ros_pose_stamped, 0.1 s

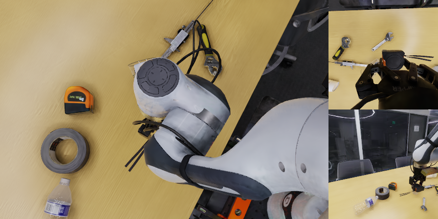R 440 -8 132, -1 1 -100, -1 100 1, 71. Camera 346 121 1000, 10 -17 -98, -85 -52 0
pose: {position: {x: 0.4401, y: -0.0082, z: 0.1317}, orientation: {x: 0.007, y: -1.000, z: -0.004, w: 0.004}}
gripper: {position: 0.0713}

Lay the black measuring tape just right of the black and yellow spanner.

pose: {position: {x: 0.4317, y: -0.0464, z: 0.1405}, orientation: {x: 0.042, y: -0.999, z: 0.000, w: 0.002}}
gripper: {position: 0.0319}
